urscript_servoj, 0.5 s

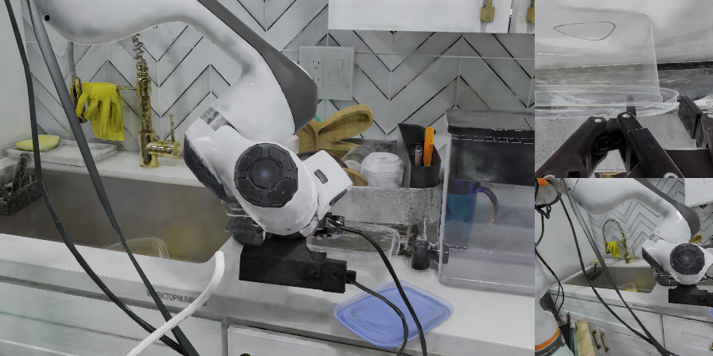R joints -14 8 -8 -129 84 128 -129, 602 -84 65, 61 57 -55, -68 73 2, 44. Camera 76 -760 442, 53 79 -32, 83 -56 0
servoj([-0.2473, 0.1458, -0.1449, -2.2596, 1.4675, 2.2348, -2.2427])
rq_move(126)

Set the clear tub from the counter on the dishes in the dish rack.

servoj([-0.2349, 0.1562, -0.1382, -2.2595, 1.4727, 2.2777, -2.2422])
rq_move(127)
